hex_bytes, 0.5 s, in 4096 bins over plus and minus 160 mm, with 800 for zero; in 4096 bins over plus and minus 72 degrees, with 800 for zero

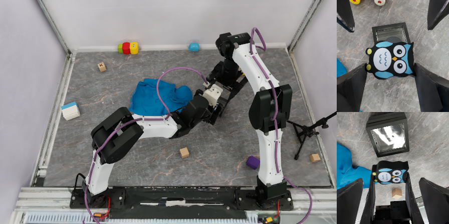R 183 825 553, 3 100 0, 76 -2 -65, 84. L 147 864 513, 60 39 70, 76 1 -65, 66. Camera 953, -3 87 49, 100 3 0

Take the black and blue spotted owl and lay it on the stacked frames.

7D67FE8228018018000058137F67EE801805807618
